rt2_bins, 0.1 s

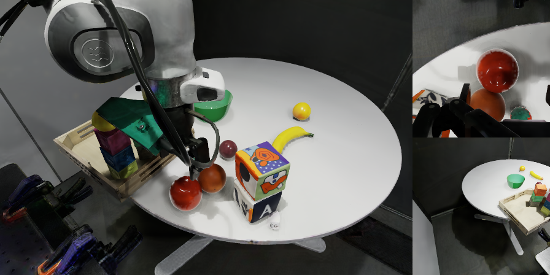R 406 -186 126, -2 0 -100, 6 100 0, 88. Camera 190 -448 487, 58 50 -65, 63 -77 -3

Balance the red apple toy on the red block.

0 128 128 125 128 128 127 1
